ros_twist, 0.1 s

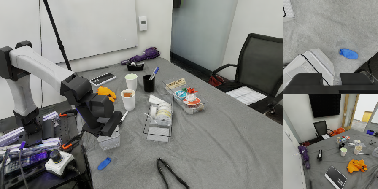R 265 -233 121, 19 0 -98, -75 -64 -15, 3. Camera 260 -734 623, 34 75 -56, 90 -44 -6

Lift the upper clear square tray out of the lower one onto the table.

twist: {linear: {x: -0.003, y: 0.052, z: 0.184}, angular: {x: -0.03, y: -0.02, z: 0.04}}
gripper: {position: 0.000}
